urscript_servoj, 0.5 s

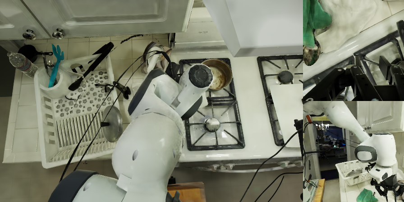R joints -3 18 -23 -128 22 153 76, 533 -254 110, 19 -1 -98, 87 -46 17, 37. Camera 254 -98 975, 28 -2 -96, -8 -100 0
servoj([-0.0511, 0.3093, -0.3980, -2.2284, 0.3825, 2.6748, 1.3212])
rq_move(150)

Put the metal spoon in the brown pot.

servoj([0.0805, 0.2330, -0.3990, -2.3901, 0.3780, 2.8031, 1.5346])
rq_move(152)
